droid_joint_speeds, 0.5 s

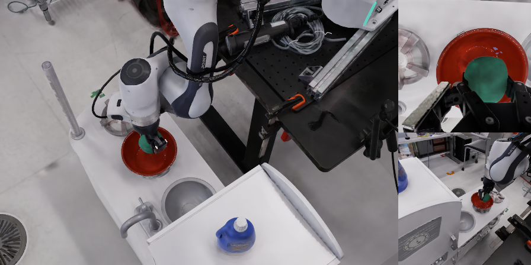R joints -11 70 4 -95 -11 165 -4, 590 -51 108, -1 2 -100, -10 99 2, 50. Camera 814 553 1381, -25 -39 -89, -84 54 0

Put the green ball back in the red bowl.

[0.00, 0.15, 0.00, 0.16, -0.01, -0.02, -0.01, 0.89]
